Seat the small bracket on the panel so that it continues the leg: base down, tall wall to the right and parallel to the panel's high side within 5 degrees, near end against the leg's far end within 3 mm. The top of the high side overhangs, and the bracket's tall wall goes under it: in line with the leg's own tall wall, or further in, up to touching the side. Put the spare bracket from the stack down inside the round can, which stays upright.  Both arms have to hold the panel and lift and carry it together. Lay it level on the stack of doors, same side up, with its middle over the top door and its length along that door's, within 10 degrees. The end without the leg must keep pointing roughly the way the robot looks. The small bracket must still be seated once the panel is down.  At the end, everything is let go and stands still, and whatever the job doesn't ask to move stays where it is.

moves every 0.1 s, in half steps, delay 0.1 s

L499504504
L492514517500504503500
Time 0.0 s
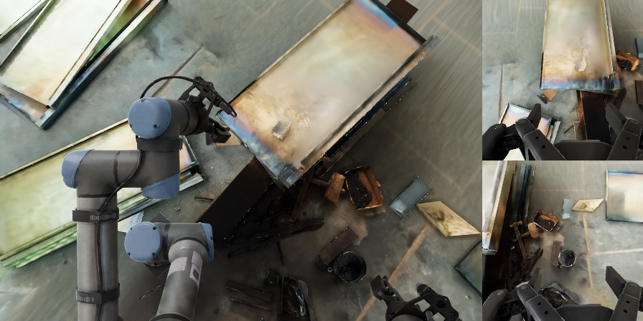C575 R593730232531589534573501431088 L484726341535587534570500428088

L483530538502508507500
L470548558503512512500
L461564573503514515500
L449582585502516517500
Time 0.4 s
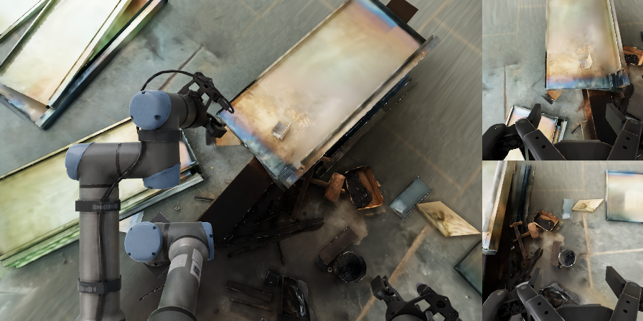C575 R593730232531589534573501431088 L480733350531589533565506424088

L439598592502520520500
L429614594501524521500
L419626591502528524500
L411640585499530524500
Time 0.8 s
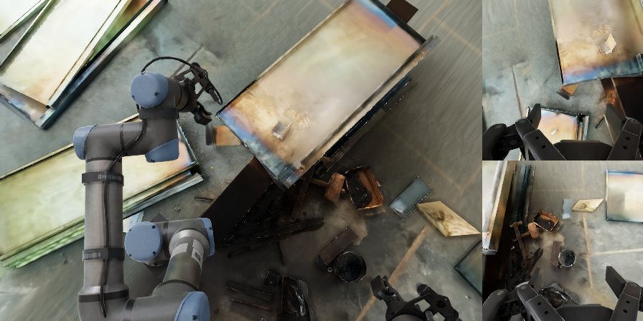C575 R593730232531589534573501431088 L468753366524592530552514416088

L403650576498532526500
L400658564496534525500
L396664549494536524500
L395666530493538522500
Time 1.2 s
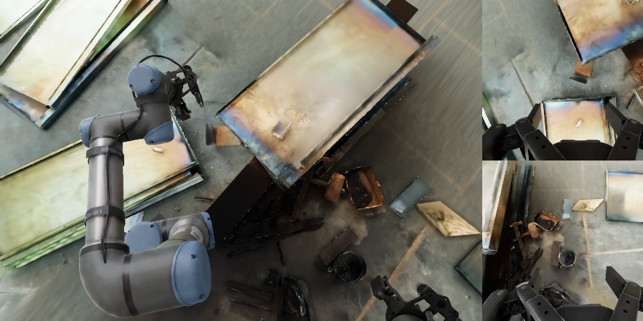C575 R593730232531589534573501431088 L450782379515596524529519406088

L395666515491538521500
L400664498490538520500
L407656483489538517500
L415648469488538516500
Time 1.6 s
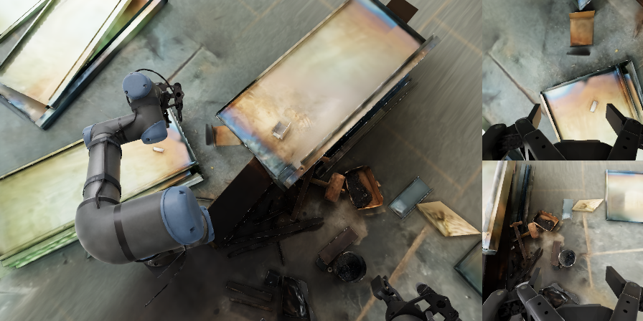C575 R593730232531589534573501431088 L431812379508598516503515401088

L423638458487538513500
L434626451489536511500
L442612447488534509500
L452598448489530507500
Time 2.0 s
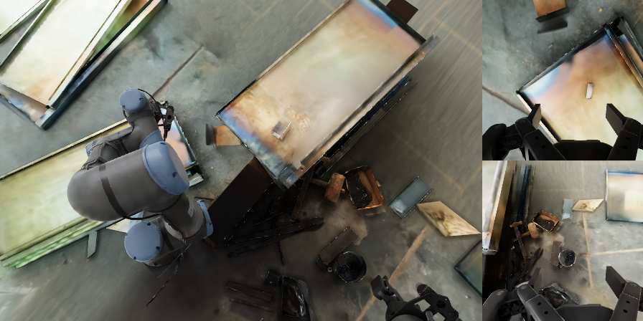C575 R593730232531589534573501431088 L419835371503600507479508402088

L461584449489526504500
L470568451492522504500
L476552459493518502500
L485538468495514504500
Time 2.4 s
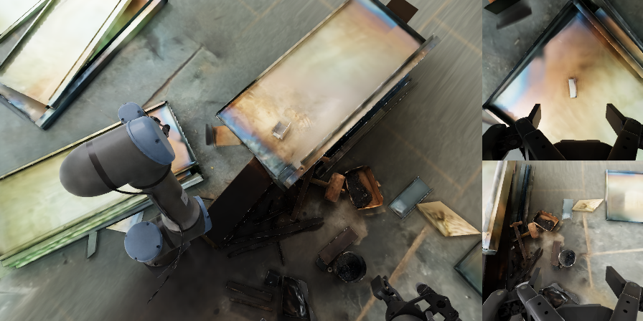C575 R593730232531589534573501431088 L412848362501600501465501406088

L491522483496508502500
L496510492
hold
hold
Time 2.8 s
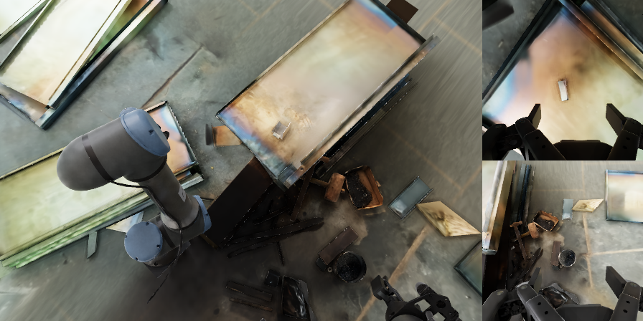C575 R593730232531589534573501431088 L411851360500600500462500408088

hold
hold
L500512503500498500460
L502524504501494498460
L502532507501492498460
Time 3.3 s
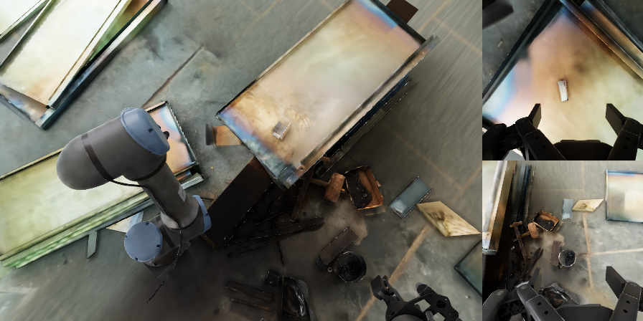C575 R593730232531589534573501431088 L411853360500600500463500407071

L504532508500492500461
L504530505500492500476
L504526505500492500485
L504524505500494500500
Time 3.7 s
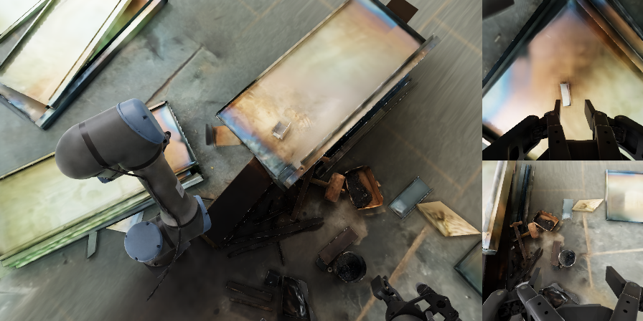C575 R593730232531589534573501431088 L412858361500600500468500405032

L504522505500494500500
L504520505
L502516504500496500500
L504516505500496500500
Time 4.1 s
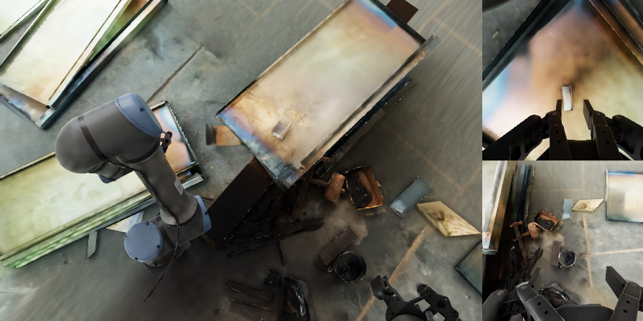C575 R593730232531589534573501431088 L412862362500600500470500404032

L504514505
L502514504500496500500
L502512504
L500510503
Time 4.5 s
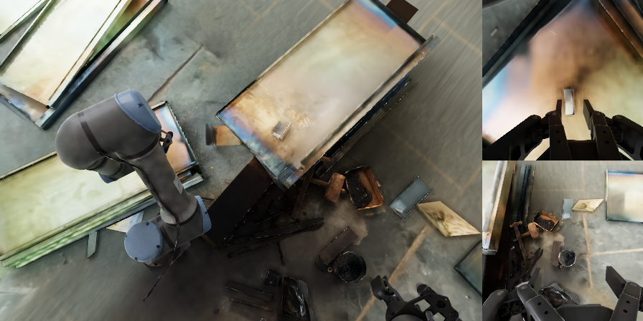C575 R593730232531589534573501431088 L413865362500600499473500404032

L503508502502498501500
L502508501
L502508501
L502508501500498500500
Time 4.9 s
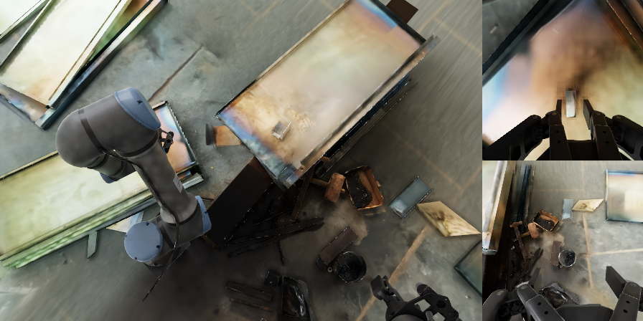C575 R593730232531589534573501431088 L413866362500600500474500403032

L500506503
L500506503
L500506503
L503506502500498500500
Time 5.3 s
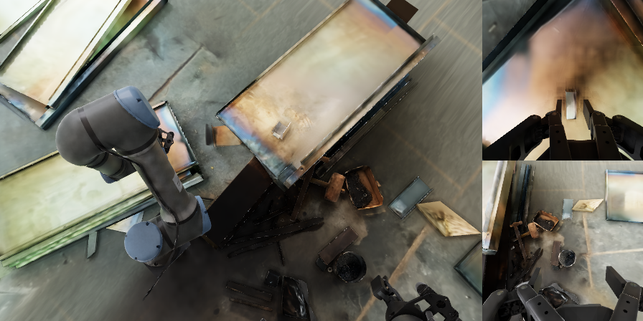C575 R593730232531589534573501431088 L413867363500600500475500403032

L503506502
L503504502
L500504503
L500504503
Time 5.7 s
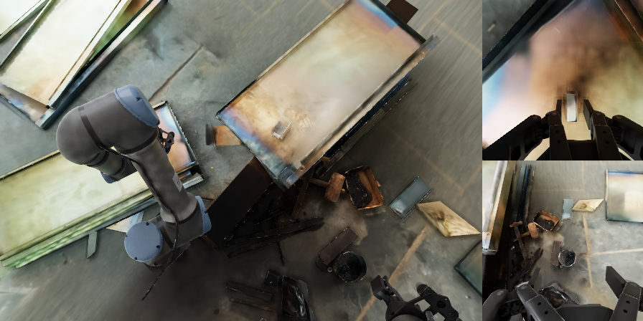C575 R593730232531589534573501431088 L413868363500600500476500403032

L500506503500498500500
L502506501
L502504501
hold
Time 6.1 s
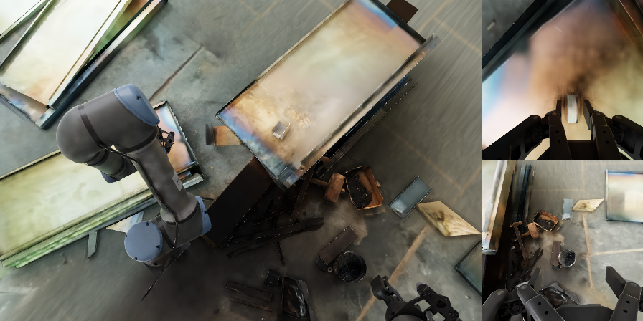C575 R593730232531589534573501431088 L413869363500600500476500403032

hold
hold
hold
L499500502500500500468
L499500502500500500468
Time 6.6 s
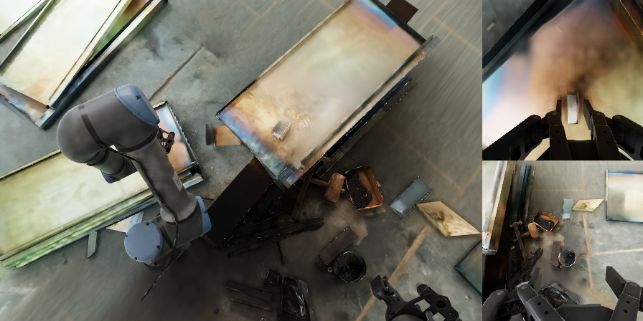C575 R593730232531589534573501431088 L413869363500600500476500403032

L500502500500500500469
L501502498500500500485
L501500498500500500485
L501500498498500499485
